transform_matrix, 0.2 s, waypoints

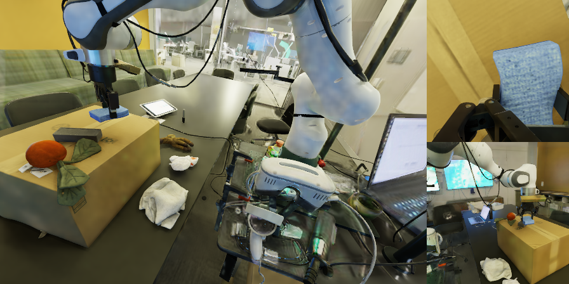R 693 111 341, -1 1 -100, -90 44 1, 59. Camera 198 564 625, 17 -84 -52, -95 -28 15
matrix: -0.440 -0.898 -0.008 0.693 -0.898 0.440 0.005 0.111 -0.001 0.009 -1.000 0.341; gripper: 0.059

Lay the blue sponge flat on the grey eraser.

matrix: -0.659 -0.752 -0.005 0.716 -0.752 0.659 -0.001 0.142 0.004 0.003 -1.000 0.337; gripper: 0.018
